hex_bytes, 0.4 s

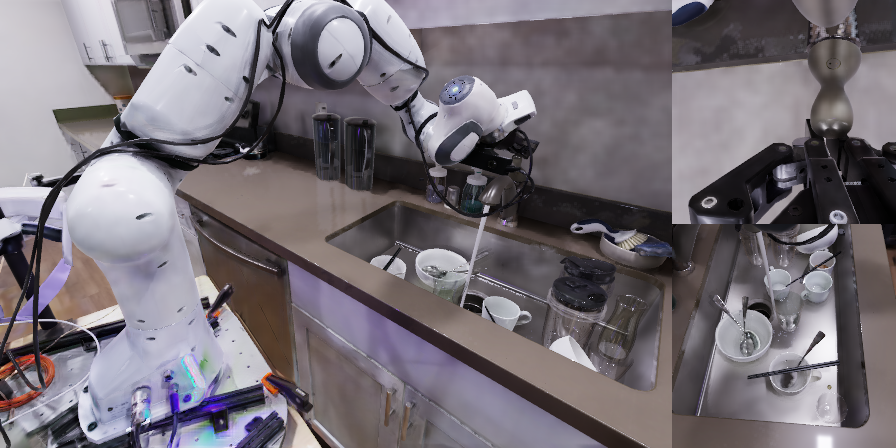R 491 239 849, 74 51 44, -52 0 86, 11. Camera 467, -1 46 89, 100 2 0

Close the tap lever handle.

75D80873C80081B80AE07
